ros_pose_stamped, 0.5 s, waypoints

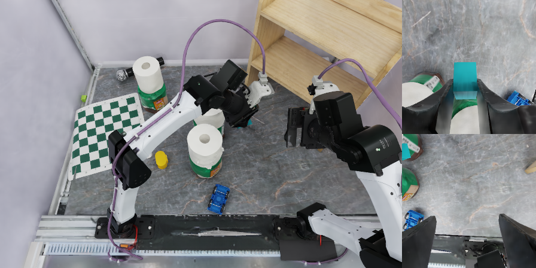R 195 -238 313, 69 9 -72, 7 -100 -5, 77. L 289 -96 236, 16 -66 -74, -96 -26 3, 25. Camera -161 11 951, 49 3 -87, 1 -100 -3
right_pose: {position: {x: 0.1948, y: -0.2378, z: 0.3132}, orientation: {x: -0.927, y: -0.023, z: -0.372, w: 0.038}}
right_gripper: {position: 0.0771}
left_pose: {position: {x: 0.2894, y: -0.0965, z: 0.2361}, orientation: {x: 0.744, y: -0.562, z: 0.279, w: 0.231}}
left_gripper: {position: 0.0250}

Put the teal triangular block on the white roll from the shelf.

right_pose: {position: {x: 0.1775, y: -0.1985, z: 0.2683}, orientation: {x: -0.948, y: 0.035, z: -0.316, w: 0.006}}
left_pose: {position: {x: 0.3302, y: -0.0415, z: 0.2969}, orientation: {x: 0.796, y: -0.467, z: 0.329, w: 0.201}}
left_gripper: {position: 0.0000}
